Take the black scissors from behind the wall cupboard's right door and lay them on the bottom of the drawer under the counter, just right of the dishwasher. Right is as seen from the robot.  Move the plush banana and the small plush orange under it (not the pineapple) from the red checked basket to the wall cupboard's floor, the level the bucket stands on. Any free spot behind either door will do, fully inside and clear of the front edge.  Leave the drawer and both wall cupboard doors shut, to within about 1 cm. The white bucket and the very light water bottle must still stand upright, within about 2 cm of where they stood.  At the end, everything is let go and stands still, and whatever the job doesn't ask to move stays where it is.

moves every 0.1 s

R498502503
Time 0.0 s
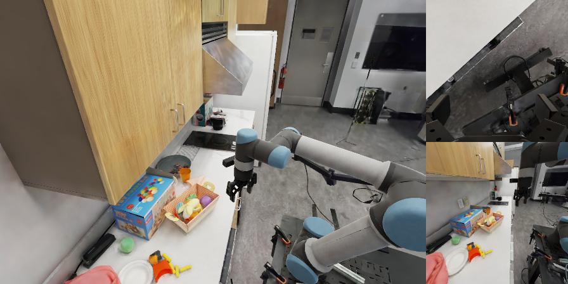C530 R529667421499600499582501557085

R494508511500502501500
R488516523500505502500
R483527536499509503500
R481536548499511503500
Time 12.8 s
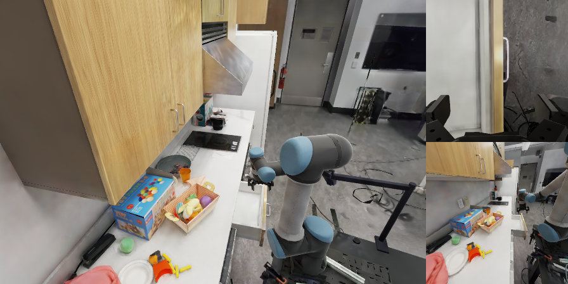C530 R572726498522597511595481477085

R499498502
R499499501
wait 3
R486487510503496502500
R447453530513484509500
R390398547527468518500
R409415534522474515500
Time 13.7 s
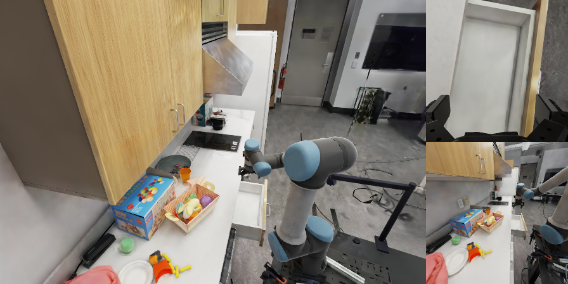C530 R550705509505594533600495497085

R382375518528465518500
R429422504517479510500
R373345484532460519500
R429409481518477511500
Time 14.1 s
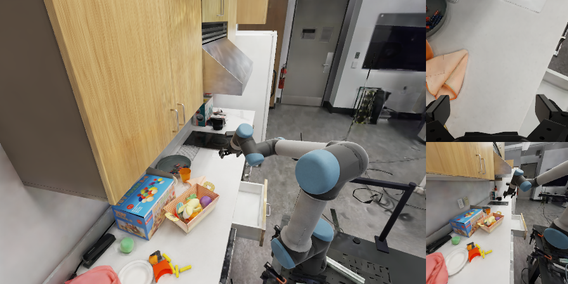C530 R515666510474579555594508534085

R388333445533460520500
R443408461518478511500
R419344421530465519500
R444362414527470516500
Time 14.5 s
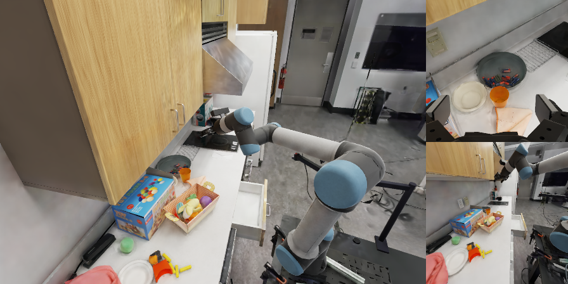C530 R487620492439552560573507568085

R453378422524474515500
R481435452513486508500
R496479484504496503500
R496482487504497502500
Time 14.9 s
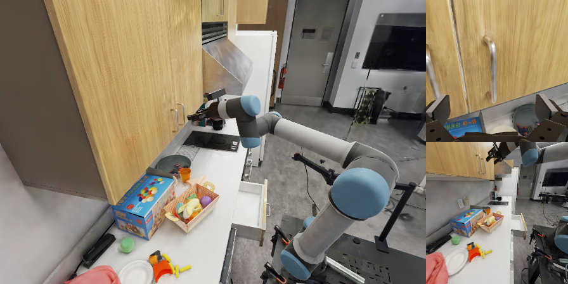C530 R478594474424535555558500581085

hold
hold
hold
hold
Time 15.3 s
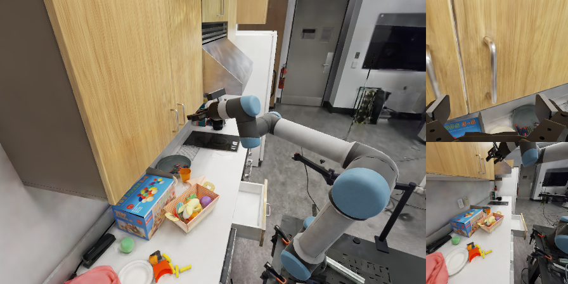C530 R478594474424534555558500581085

R496502503500499500460
R491504506500499500460
R487506509500500500460
R487506510500500500460
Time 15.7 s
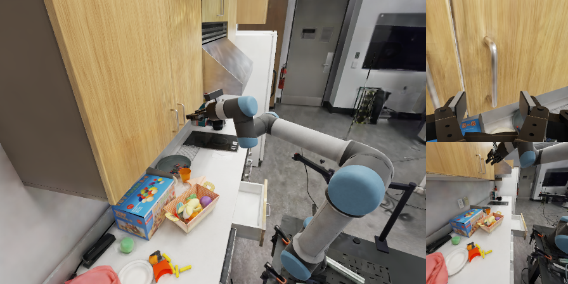C530 R475595476423534554558500582049

R487506510500500500466
R492504507500500500477
R492504507500501500490
R491505508
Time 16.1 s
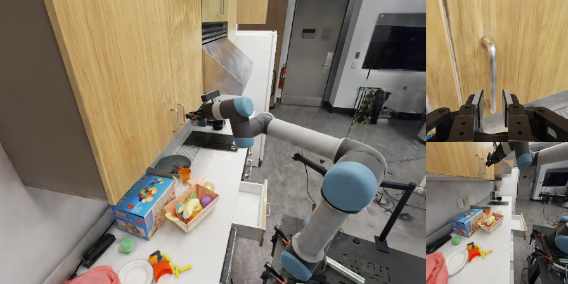C530 R472597479424534555558500581020

R487507510
R487507510
R487506510
R488506510
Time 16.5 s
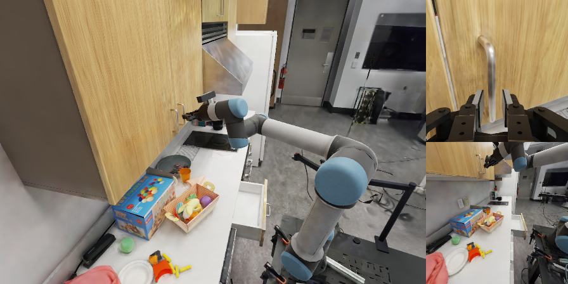C530 R467599483424534555558500581020

R488506511
R490505509
R499503506
R509501502
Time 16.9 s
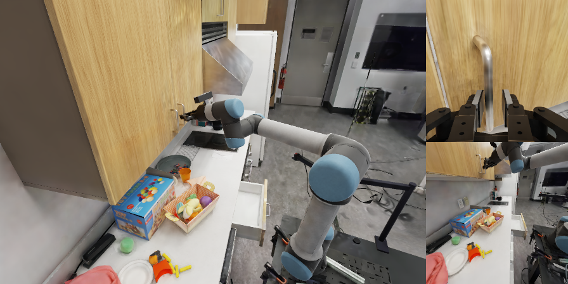C530 R465600485424534555558500581020

R514501501
R515500501
R516501501
R518501501
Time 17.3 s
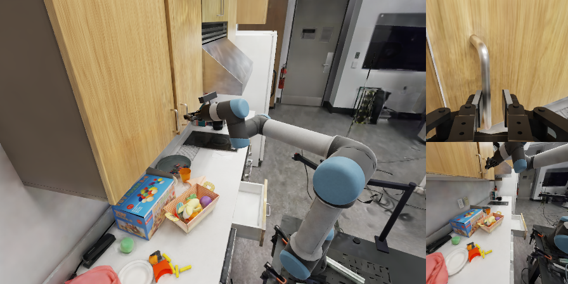C530 R470600485423534554558500582020

R519501501
R519501502
R519501502
R519501502
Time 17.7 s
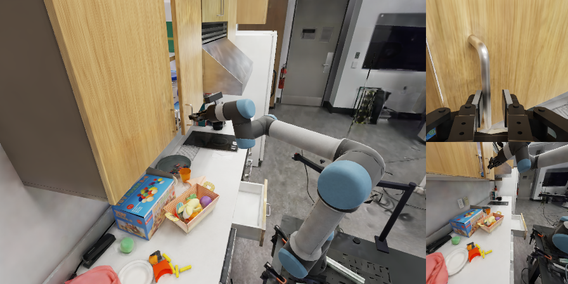C530 R476600484423534554558500582020

R519501502
R519501503
R519501503500500500500
R519501504
